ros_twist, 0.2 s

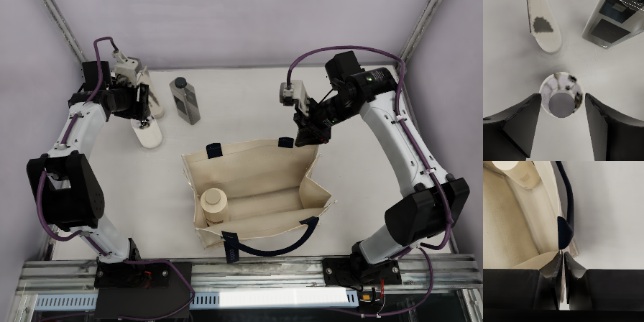R 263 -133 248, 4 70 -71, 98 -18 -11, 4. L 444 311 161, 68 -23 -70, -31 -95 1, 55. Camera -186 -8 946, 49 2 -87, -1 -100 -3

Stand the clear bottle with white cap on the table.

right_twist: {linear: {x: 0.000, y: 0.000, z: 0.000}, angular: {x: 0.00, y: 0.00, z: 0.00}}
right_gripper: {position: 0.000}
left_twist: {linear: {x: -0.014, y: 0.007, z: 0.052}, angular: {x: -0.01, y: -0.05, z: -0.01}}
left_gripper: {position: 0.055}
